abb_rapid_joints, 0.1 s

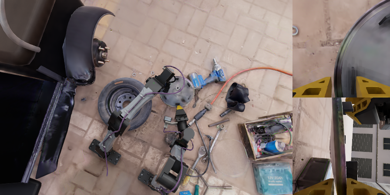R joints -1 106 37 59 -39 -97, 438 -79 141, 78 62 -13, 10 9 99, 8. L joints -13 130 123 -60 -3 -14, 523 67 142, 40 -3 -92, 3 -100 5, 20. Camera 197 -24 1295, 17 12 -98, 50 -86 -1
T_ROB_R: MoveAbsJ [-1.0,105.9,37.0,59.1,-39.1,-97.0], vmax, fine, tool0;
T_ROB_R: g_MoveTo 7.5;
T_ROB_L: MoveAbsJ [-12.9,129.7,122.8,-59.5,-3.4,-14.3], vmax, fine, tool0;
T_ROB_L: g_MoveTo 19.8;

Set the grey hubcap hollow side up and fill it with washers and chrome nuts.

T_ROB_R: MoveAbsJ [-1.1,106.6,37.1,60.0,-39.7,-97.0], vmax, fine, tool0;
T_ROB_R: g_MoveTo 0.0;
T_ROB_L: MoveAbsJ [-13.0,130.1,123.0,-59.8,-2.5,-14.2], vmax, fine, tool0;
T_ROB_L: g_MoveTo 21.0;
